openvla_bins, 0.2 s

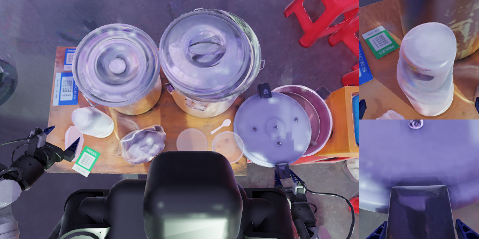R 459 233 1107, -12 -78 62, 99 -13 2, 63. L -416 51 910, 33 -62 71, 91 40 -7, 103. Camera 1151, 0 -18 -98

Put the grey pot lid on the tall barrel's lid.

128 126 129 128 128 128 158 128 128 128 128 128 128 255
